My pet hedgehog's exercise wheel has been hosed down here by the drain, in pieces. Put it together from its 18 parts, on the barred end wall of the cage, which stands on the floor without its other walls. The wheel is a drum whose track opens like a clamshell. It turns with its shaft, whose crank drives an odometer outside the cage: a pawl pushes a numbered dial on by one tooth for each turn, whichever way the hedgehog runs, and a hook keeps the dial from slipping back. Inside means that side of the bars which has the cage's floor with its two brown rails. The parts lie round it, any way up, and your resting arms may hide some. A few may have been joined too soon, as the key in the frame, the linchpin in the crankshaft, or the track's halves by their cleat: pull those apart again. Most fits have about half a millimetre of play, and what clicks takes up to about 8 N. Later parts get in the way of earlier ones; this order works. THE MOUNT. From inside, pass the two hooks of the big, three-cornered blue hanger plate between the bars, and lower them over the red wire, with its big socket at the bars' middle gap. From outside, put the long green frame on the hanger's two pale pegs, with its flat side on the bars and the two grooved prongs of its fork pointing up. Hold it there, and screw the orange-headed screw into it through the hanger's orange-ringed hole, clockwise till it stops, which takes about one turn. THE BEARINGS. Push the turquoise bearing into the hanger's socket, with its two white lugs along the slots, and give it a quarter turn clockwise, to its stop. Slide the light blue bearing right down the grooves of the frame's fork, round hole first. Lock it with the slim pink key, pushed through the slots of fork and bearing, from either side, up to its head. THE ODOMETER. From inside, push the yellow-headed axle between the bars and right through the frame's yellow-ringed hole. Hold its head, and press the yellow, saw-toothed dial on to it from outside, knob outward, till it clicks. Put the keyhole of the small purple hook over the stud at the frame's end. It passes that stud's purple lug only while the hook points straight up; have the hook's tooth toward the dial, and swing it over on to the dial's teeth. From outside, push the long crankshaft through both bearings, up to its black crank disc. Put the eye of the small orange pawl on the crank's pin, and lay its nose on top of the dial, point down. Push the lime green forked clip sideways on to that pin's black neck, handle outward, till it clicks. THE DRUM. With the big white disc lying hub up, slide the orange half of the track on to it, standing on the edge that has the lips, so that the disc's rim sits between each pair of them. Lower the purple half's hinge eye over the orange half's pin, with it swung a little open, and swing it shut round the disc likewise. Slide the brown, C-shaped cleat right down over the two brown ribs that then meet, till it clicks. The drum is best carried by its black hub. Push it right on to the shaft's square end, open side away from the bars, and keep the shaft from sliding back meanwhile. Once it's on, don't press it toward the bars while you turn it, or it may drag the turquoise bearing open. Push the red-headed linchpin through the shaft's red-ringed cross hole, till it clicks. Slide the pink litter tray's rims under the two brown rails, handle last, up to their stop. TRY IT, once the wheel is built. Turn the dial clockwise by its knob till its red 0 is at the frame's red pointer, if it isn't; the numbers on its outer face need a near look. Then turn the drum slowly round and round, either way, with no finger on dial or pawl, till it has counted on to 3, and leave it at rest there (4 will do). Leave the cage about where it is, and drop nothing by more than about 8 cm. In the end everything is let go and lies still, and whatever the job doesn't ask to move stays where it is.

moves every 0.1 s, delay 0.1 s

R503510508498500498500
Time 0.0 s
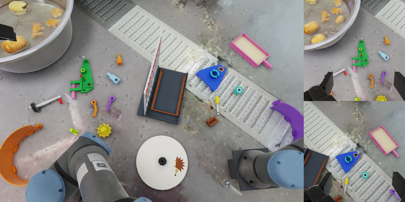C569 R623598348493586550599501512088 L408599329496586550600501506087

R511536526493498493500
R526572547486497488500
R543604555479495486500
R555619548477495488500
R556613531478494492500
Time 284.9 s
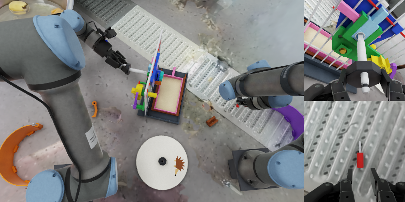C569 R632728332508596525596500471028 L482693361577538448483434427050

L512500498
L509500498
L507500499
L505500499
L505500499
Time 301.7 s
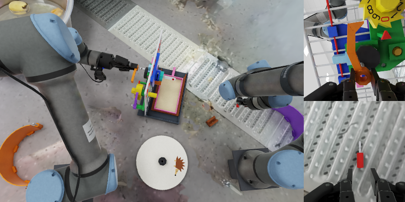C569 R632728332508596525596500471028 L492689362598500479503599514024

L505501499499498497490
L504501499
L503501499
L503500499
L503500499
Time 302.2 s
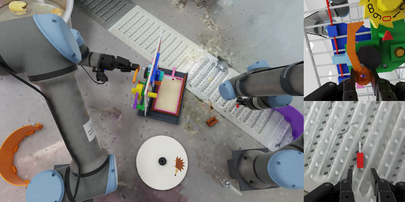C569 R632728332508596525596500471028 L493689362598497480506599513024

L503500499
L503500499
L504500499
L504500498
L504499498
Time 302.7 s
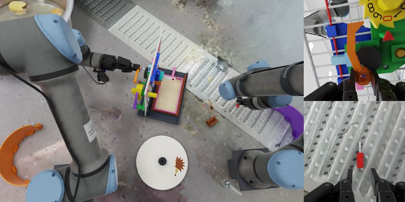C569 R632728332508596525596500471028 L495690362598497480506599513024

L503499499
L503499499
L503499499
L504499499
L505499499
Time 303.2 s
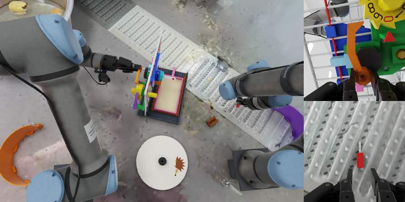C569 R632728332508596525596500471028 L496690361598497480506599513024

L505499499
L505499499
L504499499
L504499499
L503499499
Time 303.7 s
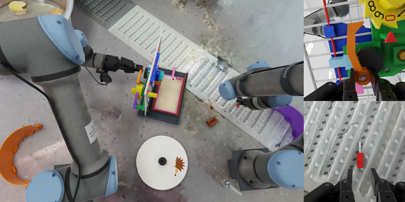C569 R632728332508596525596500471028 L498690361598497480506599513024

L503499499
L503499499
L502499499
L502499499
L502499499
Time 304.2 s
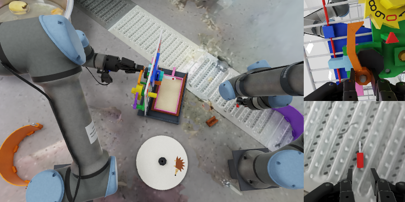C569 R632728332508596525596500471028 L499690361598497480506599513024

L503499499
L503499499
L503499499
L502499499
L502499499
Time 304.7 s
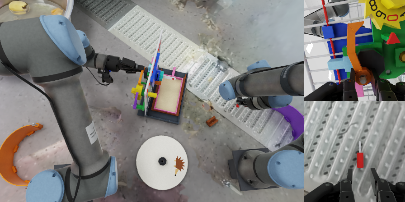C569 R632728332508596525596500471028 L500690360598497480506599513024

L503499499
L503499499
hold
hold
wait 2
L501500499500501500515
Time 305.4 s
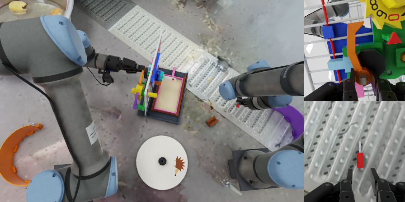C569 R632728332508596525596500471028 L500690360598497480506599513024

L501500499500501500515
L501500499500501500515
L500500500499500499508
hold
hold
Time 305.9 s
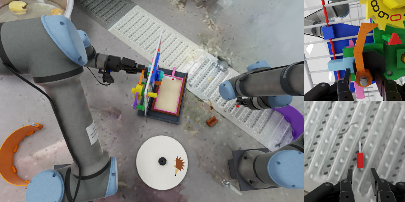C569 R632728332508596525596500471028 L500689360598496480507599513039

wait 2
L497500499
L491501497499501502500
L482502493497501503500
L472502489496502505500
L464504484494502507500
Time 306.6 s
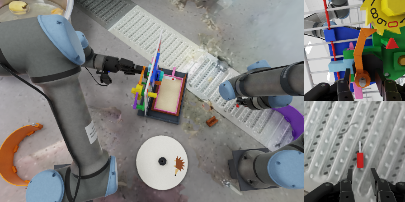C569 R632728332508596525596500471028 L496690358598498479504599510039

L457507481493503509500
L452510477491503512500
L447514475490502514500
L444517471488501517500
L442521470487499519500
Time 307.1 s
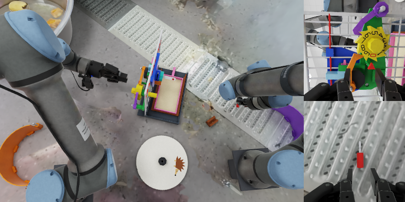C569 R632728332508596525596500471028 L474696347596513474485599495039

L441523468486498522500
L440526468486496524500
L440527468485494525500
L441527469485492525500
L444525470485490524500
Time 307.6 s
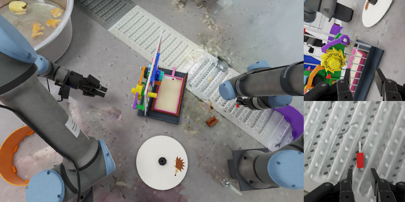C569 R632728332508596525596500471028 L448707332588540474453584471039

L447523472486489523500
L452520474487489522500
L458517477489490520500
L466513481491491516500
L474510486493492512500
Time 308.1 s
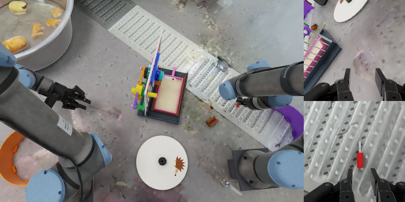C569 R632728332508596525596500471028 L428716321575562477437558448039

L484506491495495507500
L492502496498497504500
L497500499
hold
hold
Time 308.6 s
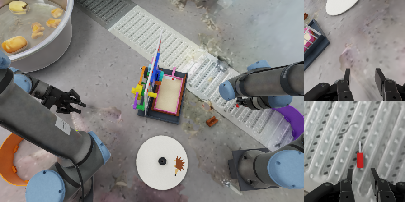C569 R632728332508596525596500471028 L424718318572566478436551443039

hold
L496502498499499502500
L487509491495494507500
L474517481490487513500
L464522472485480519500
L458524466483476523500
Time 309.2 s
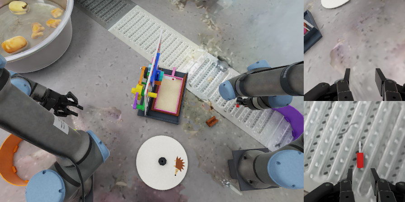C569 R632728332508596525596500471028 L417722313566573480438536430039

L458522463482474524500
L461519464484474523500
L469513470487477518500
L480507480492484512500
L490503490496492505500
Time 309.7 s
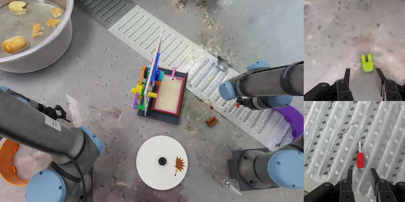C569 R632728332508596525596500471028 L402730298548586482463501407039

L497500497
hold
hold
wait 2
L503505499
L506510497500501501500
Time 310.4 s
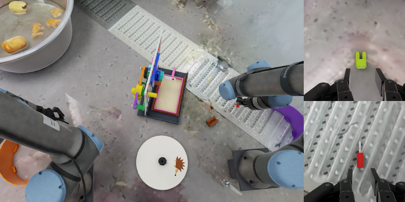C569 R632728332508596525596500471028 L401730298547586482465500406039

L509514496
L510514496
L509513497
L508511497
L507510497
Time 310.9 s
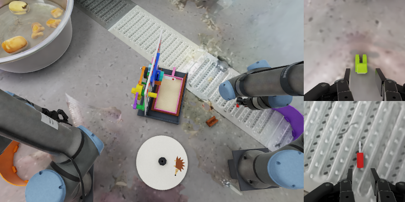C569 R632728332508596525596500471028 L404736296546587482464499407039

L507510497
L507510498
L506509498
L505506499
L503503499
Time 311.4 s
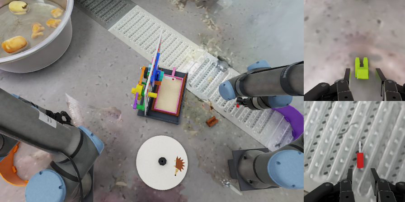C569 R632728332508596525596500471028 L406740295546587482464499407039

L502501500
L502501500500501500461
L502501500500501500461
L501501500500501499463
L501500499500500499478
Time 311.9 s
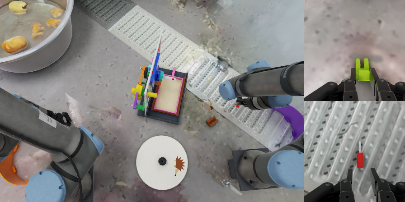C569 R632728332508596525596500471028 L407740295546587482463500407016

L500500499500500500484
L500499499500500500484
L499500500500500500484
hold
hold
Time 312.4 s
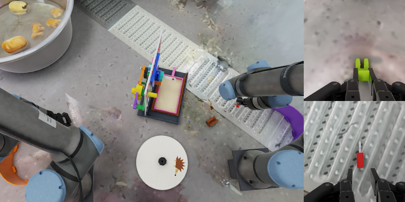C569 R632728332508596525596500471028 L407740295547586481463500407016

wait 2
L500495501
L500490501
L500485501
L500485500
L500485500
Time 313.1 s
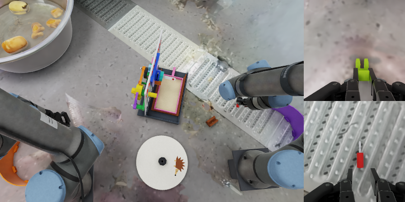C569 R632728332508596525596500471028 L406736295547587481464500407016

L501486500
L500491500
L500496500
hold
hold
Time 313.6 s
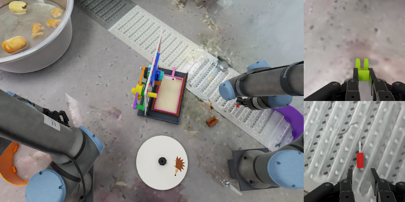C569 R632728332508596525596500471028 L407732295547586481463500407016

L503500501
L509500505500501496490
L520499510500501490490
L530497516499502484490
L539495519499502479490
L546491523498502476490
L551487524496501473490
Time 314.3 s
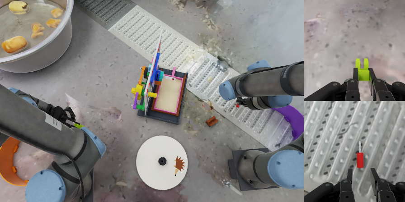C569 R632728332508596525596500471028 L420731302566572479462508408016

L553481527494500472490
L553477528493499471490
L552473530491497471490
L550472532489496472490
L546472534487495474490
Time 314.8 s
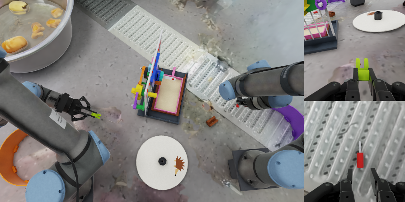C569 R632728332508596525596500471028 L443720315591534475470513406016

L542473534487494477490
L537476534486494480490
L532480532486494483490
L527485529487495487490
L522488524488496490490
